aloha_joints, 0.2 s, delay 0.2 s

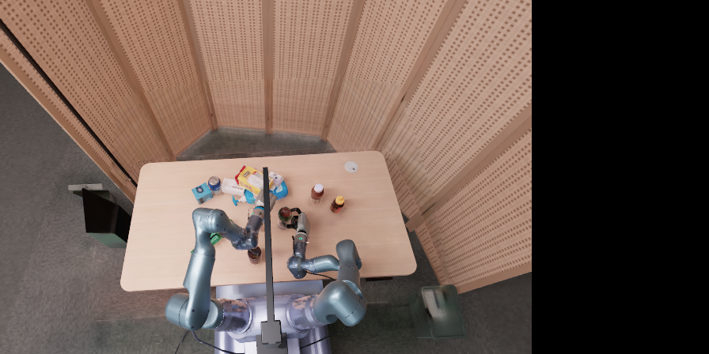R joints 46 -117 22 -85 -22 89 6, 442 -103 122, 51 82 -27, 85 -53 0, 60, tips -30 87 119, -46 140 133, -46 75 91, -54 66 71, -70 68 55. L joints -109 -88 4 -96 -14 59 44, 448 -14 205, -2 -8 -100, 92 -40 1, 29, tips -5 94 117, 12 123 139, 18 75 88, 38 79 89, 57 85 84. Camera -104 -6 1432, 51 -1 -86, -4 -100 -2
[-1.899, -1.530, 0.076, -1.677, -0.245, 1.029, 0.762, 0.29, -0.005, 0.094, 0.117, 0.012, 0.123, 0.139, 0.018, 0.075, 0.088, 0.038, 0.079, 0.089, 0.057, 0.085, 0.084, 0.810, -2.047, 0.386, -1.486, -0.382, 1.555, 0.104, 0.60, -0.030, 0.087, 0.119, -0.046, 0.140, 0.133, -0.046, 0.075, 0.091, -0.054, 0.066, 0.071, -0.070, 0.068, 0.055]

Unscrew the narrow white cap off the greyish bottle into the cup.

[-1.643, -1.747, 0.190, -1.556, -0.029, 1.157, 0.657, 0.00, -0.005, 0.094, 0.117, 0.012, 0.123, 0.139, 0.018, 0.075, 0.088, 0.038, 0.079, 0.089, 0.057, 0.085, 0.084, 0.810, -2.047, 0.386, -1.486, -0.382, 1.555, 0.104, 0.15, -0.030, 0.087, 0.120, -0.046, 0.140, 0.133, -0.046, 0.075, 0.091, -0.054, 0.066, 0.071, -0.070, 0.068, 0.055]
